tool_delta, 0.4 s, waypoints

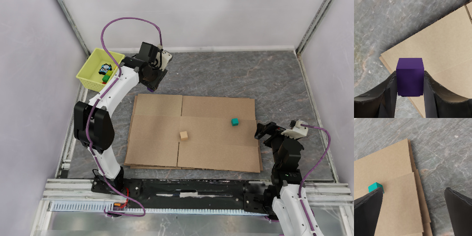R 335 860 403, 13 24 96, 90 38 -21, 85. L -137 815 599, 17 86 49, 81 16 -57, 31. Camera 977, -4 88 47, 100 4 0

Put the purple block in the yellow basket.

R500500500500500500500 L473335523511501490469
